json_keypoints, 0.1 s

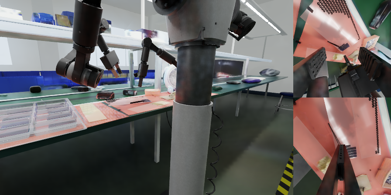R 399 15 120, 9 15 -98, 88 -48 1, 0. L 471 138 196, -6 -47 -88, 61 -72 34, 59. Camera -361 573 237, 76 -61 -21, -63 -78 0
{"right": {"points": [387.5, -2.8, 238.4, 390.1, 20.3, 120.3, 407.6, 10.7, 120.4]}, "left": {"points": [478.0, 194.2, 301.9, 495.3, 109.7, 209.6, 447.1, 166.4, 182.6]}}

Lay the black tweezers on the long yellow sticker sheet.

{"right": {"points": [387.5, 4.9, 217.1, 385.8, 24.3, 98.2, 404.8, 17.9, 98.6]}, "left": {"points": [478.0, 194.2, 301.9, 495.6, 109.3, 209.8, 446.8, 166.8, 182.4]}}
